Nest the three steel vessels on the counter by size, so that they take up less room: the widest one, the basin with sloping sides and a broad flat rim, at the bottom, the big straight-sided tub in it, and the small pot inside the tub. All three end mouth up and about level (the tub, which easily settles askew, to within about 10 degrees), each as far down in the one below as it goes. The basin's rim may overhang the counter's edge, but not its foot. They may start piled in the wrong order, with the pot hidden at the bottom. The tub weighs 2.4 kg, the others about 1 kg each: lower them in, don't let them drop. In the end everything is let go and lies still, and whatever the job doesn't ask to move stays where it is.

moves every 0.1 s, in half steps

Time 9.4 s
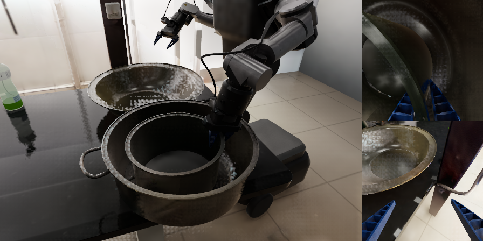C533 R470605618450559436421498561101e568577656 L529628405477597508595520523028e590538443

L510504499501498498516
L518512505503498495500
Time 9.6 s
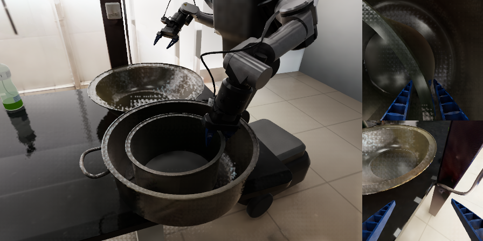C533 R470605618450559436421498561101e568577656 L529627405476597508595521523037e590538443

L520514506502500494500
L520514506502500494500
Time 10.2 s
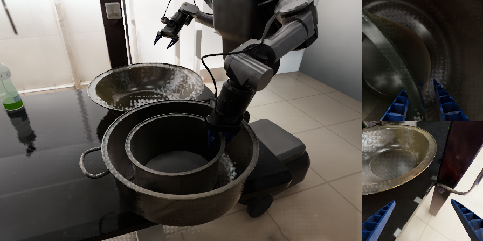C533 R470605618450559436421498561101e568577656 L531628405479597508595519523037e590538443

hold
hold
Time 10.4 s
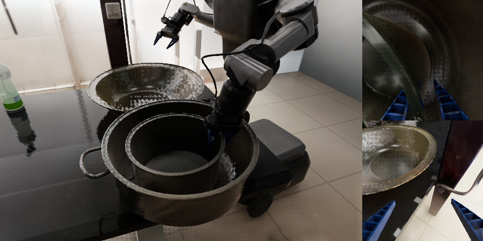C533 R470605618450559436421498561101e568577656 L531629405479597509595519523037e590538443

hold
hold
L508466495
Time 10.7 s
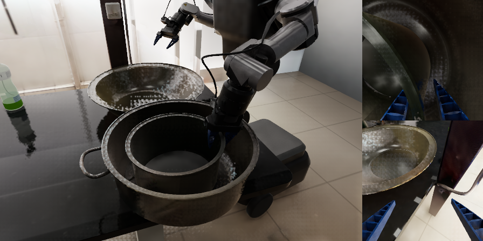C533 R470605618450559436421498561101e568577656 L531629405479597509595519523037e590538443

L514434493
L517408489
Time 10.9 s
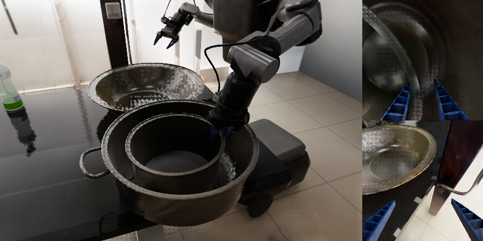C533 R470605618450559436421498561101e568577656 L533623405480598509596518524037e593534442

L515402495
L529418519504488498500
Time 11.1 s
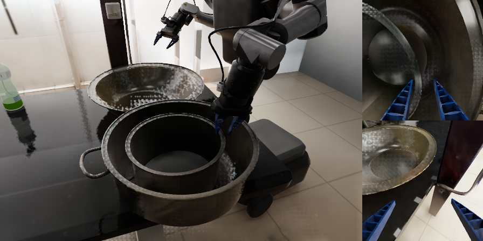C533 R470605618450559436421498561101e568577656 L536611405480598509595517526037e597528442

L540440545506478494500
L552472567508474491507
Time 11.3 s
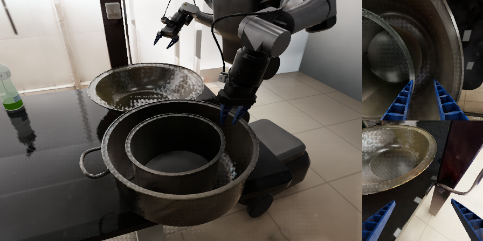C533 R470605618450559436421498561101e568577656 L539607408481598509593515533037e602524442

L556492575508472488507
L551502569508476488510
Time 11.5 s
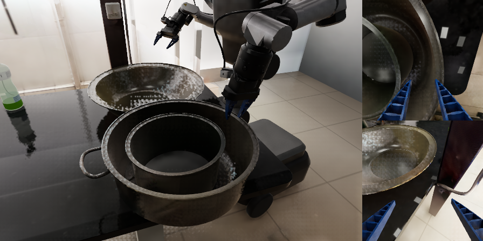C533 R470605618450559436421498561101e568577656 L545606416483598510589510544043e609520444

L541502558507480490507
L522502529503488495500
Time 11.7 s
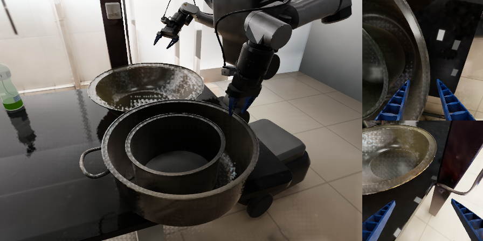C533 R470605618450559436421498561101e568577656 L550606423486598512586506551049e613518445

L507500507
hold
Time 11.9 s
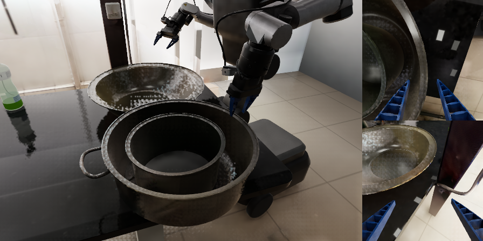C533 R470605618450559436421498561101e568577656 L550606423486598512585506552049e613518445

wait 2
L497526505
L493552510
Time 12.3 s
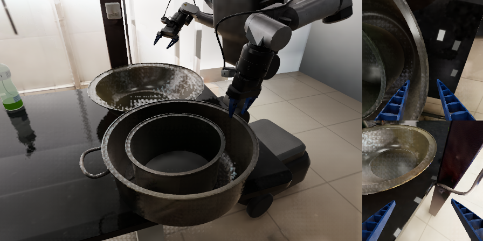C533 R470605618450559436421498561101e568577656 L549609423486598511585506552049e613519445

L495568516
L494568513
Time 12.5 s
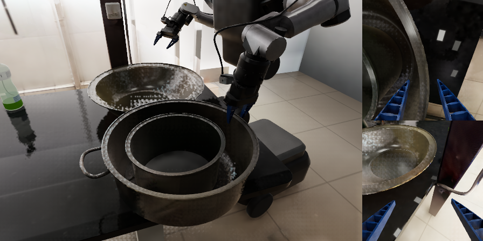C533 R470605618450559436421498561101e568577656 L549614424486598511585506552049e611520444

L493556510501502498495
L496544507501502498495
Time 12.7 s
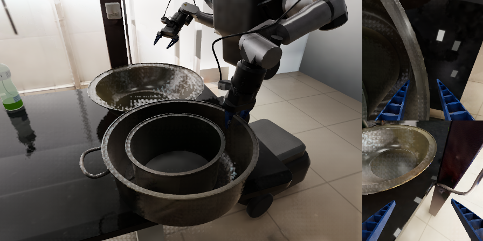C533 R470605618450559436421498561101e568577656 L548620425487598512585505552048e610523443

L496524502500500500460
L502510501500500500460
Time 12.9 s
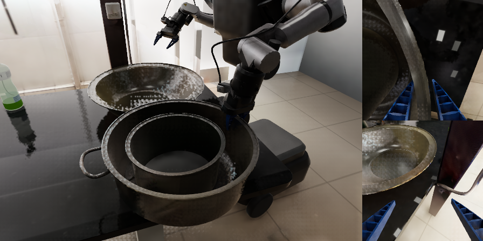C533 R470605618450559436421498561101e568577656 L548623426487598512585505552024e609524443

L500500500500500500467
L500500500500500500484
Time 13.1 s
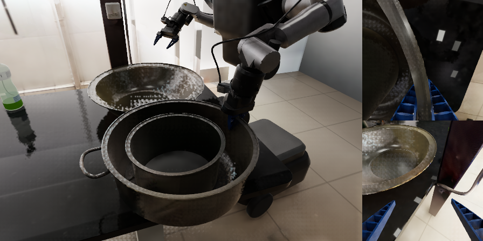C533 R470605618450559436421498561101e568577656 L548623426486598512585505552016e609524443

L500500500500500500484
L500500500500500500484
L508498505
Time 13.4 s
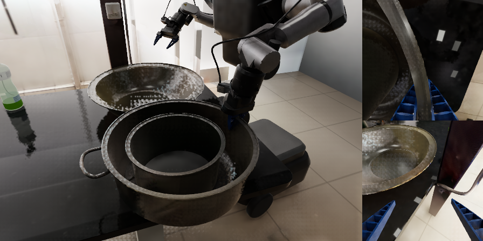C533 R470605618450559436421498561101e568577656 L548623426486598512585505552016e609524443

L516496508
L534494517
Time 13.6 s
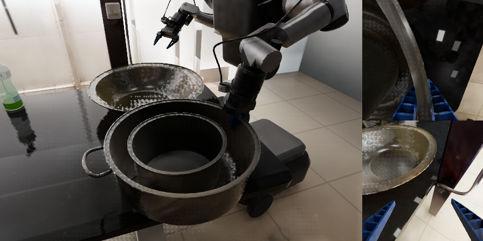C533 R470605618450559436421498561101e568577656 L550623427486598512585506552016e611523443

L544494524
L556496531
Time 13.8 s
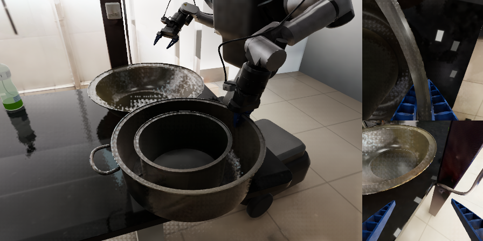C533 R470605618450559436421498561101e568577656 L555623430487598512585505552016e615520445

L561496535
L567496536
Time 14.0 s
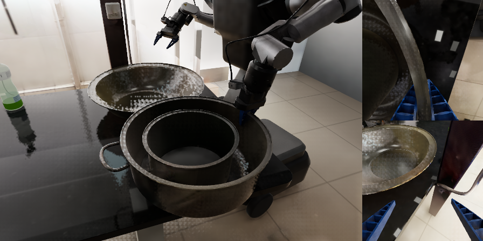C533 R470605618450559436421498561101e568577656 L559623433486598512585506552016e619518446

L569496537
L569496537
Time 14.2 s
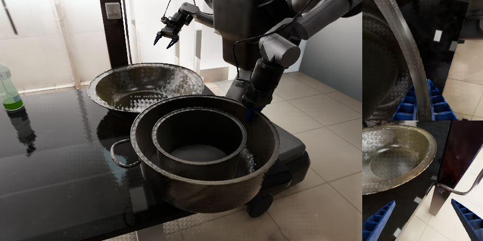C533 R470605618450559436421498561101e568577656 L568623438486598512585506552016e625514449

L569498537
L569498537
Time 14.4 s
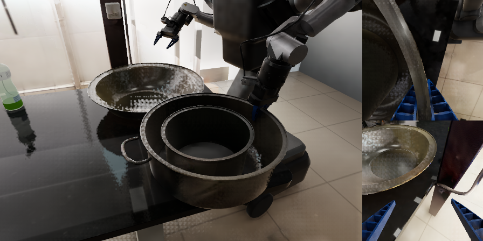C533 R470605618450559436421498561101e568577656 L574623442486598512585506552016e629510452

L569498537
L569498540
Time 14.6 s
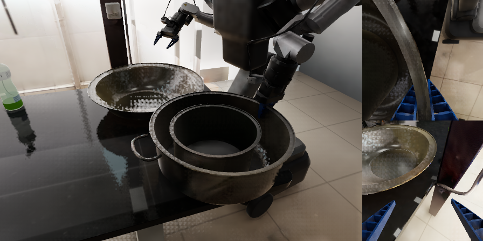C533 R470605618450559436421498561101e568577656 L581623446486598512585506552016e632506456

L568498539e516452534
L561500535e506456530
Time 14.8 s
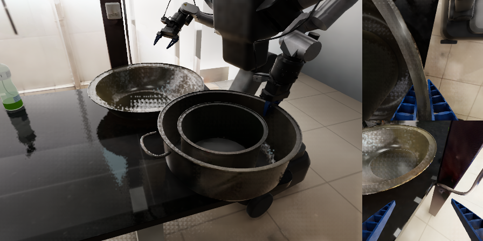C533 R470605618450559436421498561101e568577656 L587623449485598512585506552016e634502459

L557502530
L541502522
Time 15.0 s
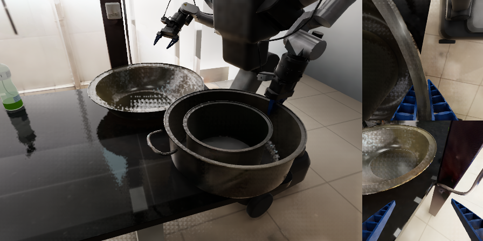C533 R470605618450559436421498561101e568577656 L590623451485598511585507552016e635500461

L533506519
L518506512501500498530
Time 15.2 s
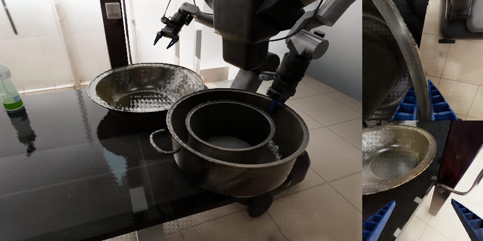C533 R470605618450559436421498561101e568577656 L592622452485598511585507552016e635499462

L515504510502500497530
L512504508502500497523
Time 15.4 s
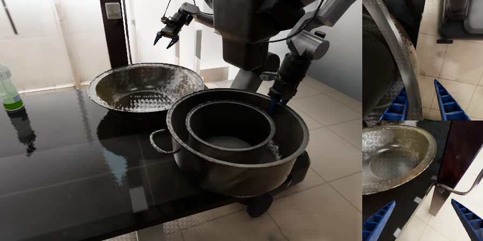C533 R470605618450559436421498561101e568577656 L595623454486598512585505552042e635498462

L500500500500500500505
hold
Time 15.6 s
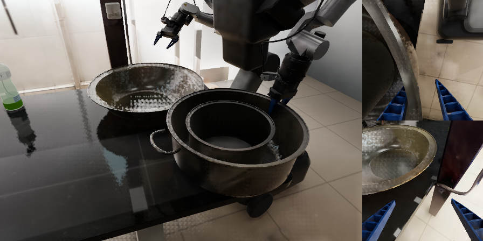C533 R470605618450559436421498561101e568577656 L595623454487598512585505552044e635498462

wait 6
R504498486492486497500 L502480497
R507496471484472492500 L506460494
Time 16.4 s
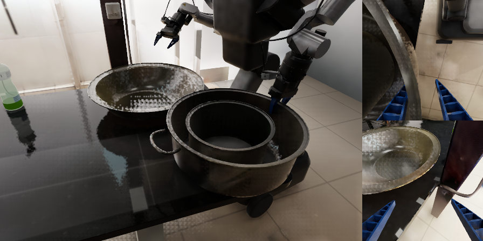C533 R471605616455557431417502556101e565577657 L595621454487598512585505552044e636497464

R507492457475460486500e428472541 L507440490
R510490447471452486500e410466544 L507430490
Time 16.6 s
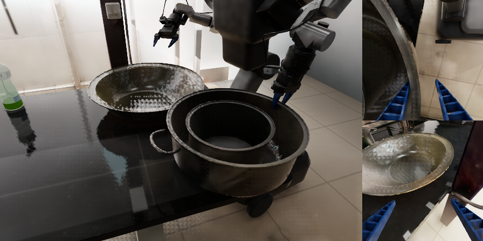C533 R472604611469551420409511541101e557574661 L596614453487598513585505552044e639494469

R514490442470448483500 L505428470501492503500
R512484434466448483500 L504432453503482507500
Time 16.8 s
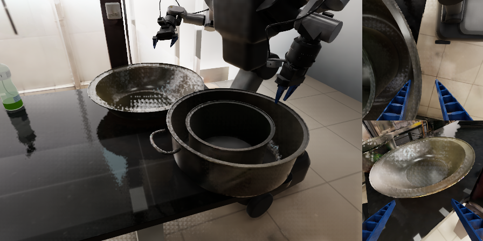C533 R474602605489543410404520522101e547572663 L597607450485598513583505555044e641492473

R509472420463450483500 L500452433503468509500
R509468413463452480500e367442507 L499472428505460510500
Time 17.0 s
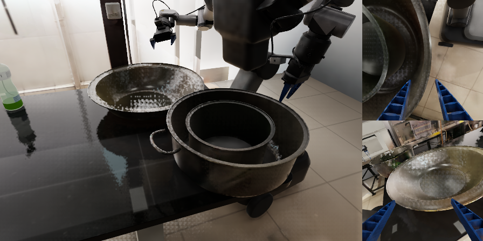C533 R475598596507528404404527501101e534570663 L597603443480597513575507566044e643493474

R513464399463458473500e372444491 L499486432507460512500
R513462389465464465500 L496490436508460510500
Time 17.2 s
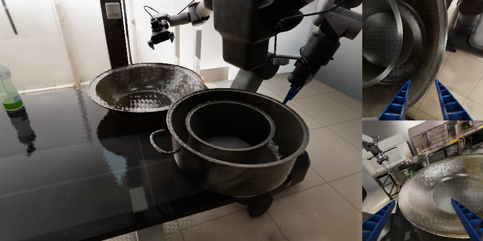C533 R476595588519517403407533487101e525565663 L597602438475596512567508574044e643494473

R514452376471476464500 L497494438508458510500
R512446372476484463500 L496498440508458510500
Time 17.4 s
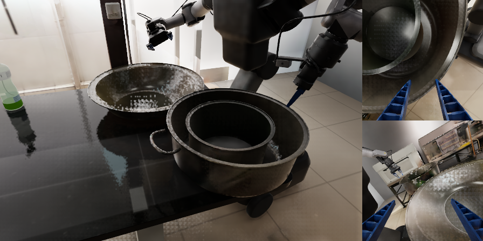C533 R478589573530500405415546473101e515566657 L596601430469594510551508585044e642496470

R518444366478494464495 L498500444508458510505
R517448363484502466495 L497500446508460510505
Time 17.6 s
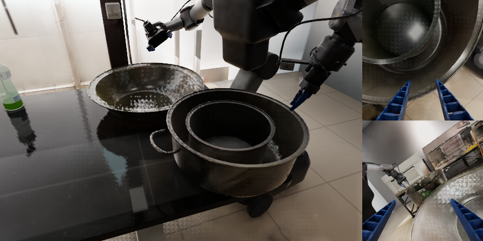C533 R479584559530490405422555470098e513571652 L595600424464593508538507592047e642498468

R526460364491508470491e504532476 L496500447508458510507
R531472365496510473494 L495500449510458511505
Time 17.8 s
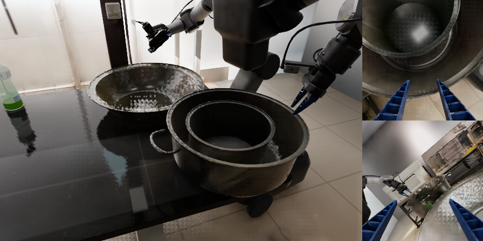C533 R480581545524485404427563472093e514574650 L595600419459591505523505597051e641500467

R542492365505514482491 L496502447507460512507
R547506366511516490494 L496502447508460510505e484506480
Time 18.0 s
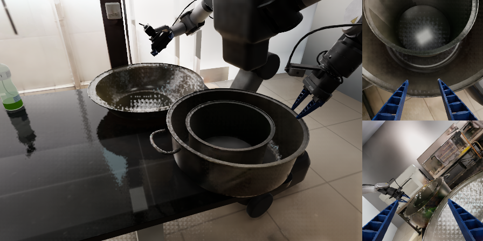C533 R483581532517487402429567479088e514577648 L594600414455589501508503600056e640501465

R555520371518516498491 L493502448508458510507e480506480
R558532373527518503494 L496504447508458510505
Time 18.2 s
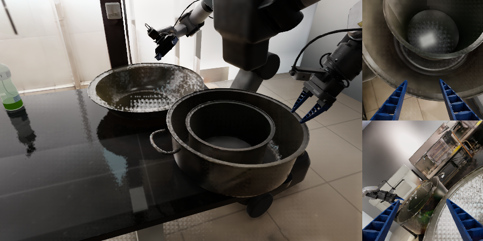C533 R487585518509496400429569491083e512577645 L593600408451587496493500600060e639502463

R561534384535514508491 L495504445508460510507
R546518430525508509494 L500504467504476505505
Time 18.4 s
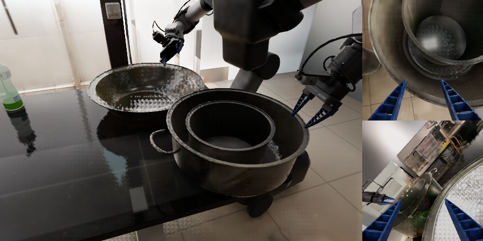C533 R492588508503507400427569503078e504572642 L593601403449586492480497598064e638503461

R546504437518502509500e406424446 L496502466504476505500
R529520445522508507500 L498502477504482505500
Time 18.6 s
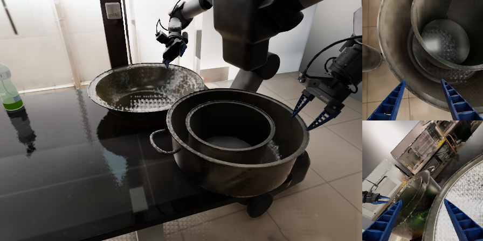C533 R495590502500514401427567510076e495564636 L592600400448585489473496596065e637504460

R537516431528508509494 L497504465506476506505
R527522448531508511494e423398388 L497502475504482505505
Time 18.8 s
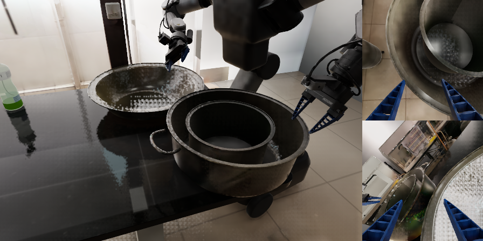C533 R497593497494525403426564521072e486555626 L592601397447584487465493593068e636505459

R545524424543508514500e439394329 L495504463504478505500
R543530409553514510500 L495506449507468507500e478512479
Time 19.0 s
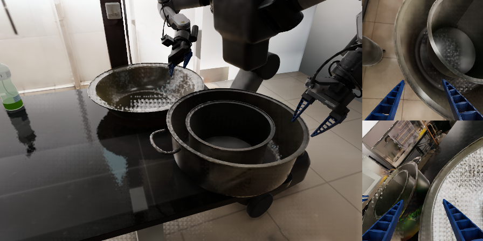C533 R500597490489540409427559535071e481546611 L591601393447583483457490590070e635506458

R544510428535504508500e490426343 L497506465504478505500e479508484
R536510426538508511500e521426342 L497508465504478505500
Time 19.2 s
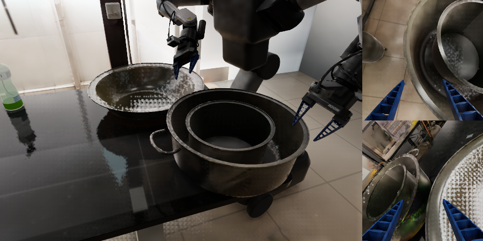C533 R504599483485552416427551545071e481538593 L591601389447582480450488585070e633507456

R528528420549518506500 L490510453506474506500
R543514401548516503500 L485514445505474508500
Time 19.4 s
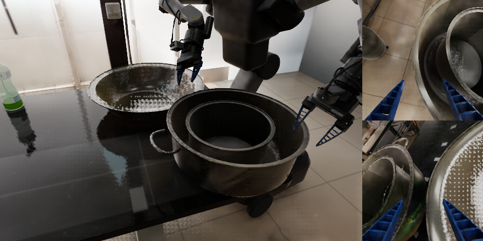C533 R508604476480568429430541559071e486532576 L590602384447581476442485580070e631509454

R524510415537514502500 L484518459504482505500
R511510431526512500500 L487524472503488502500
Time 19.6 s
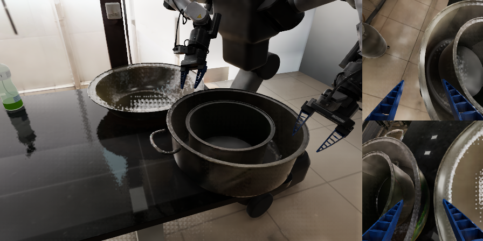C533 R510605468477576439433533567071e494528564 L588604380447581474437483576070e630512452

R502508463512508500500 L492516487
R501498484 L498506496
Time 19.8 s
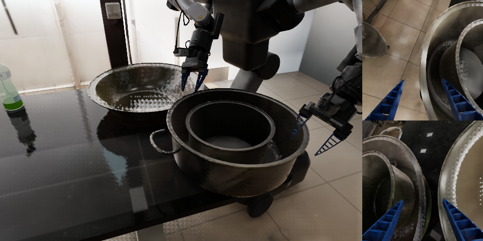C533 R510606465476578442435531569071e498527559 L587605379447581474437482575070e629513451

hold
hold
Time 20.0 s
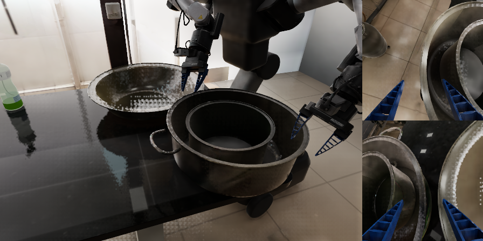C533 R510606465476578442435531569071e498528559 L587605379447581474436483575070e629514451

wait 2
R493520486500500500491 L487524494500500500492
R488542471500500500491 L472544489500500500492
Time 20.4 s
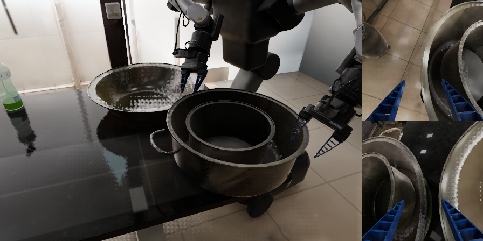C533 R509608463475577441435531569065e499529558 L586608378447580474436482575065e628516450

R486558467501500498486 L464556489500500500486
R487558465501500498491 L465554484498500499490
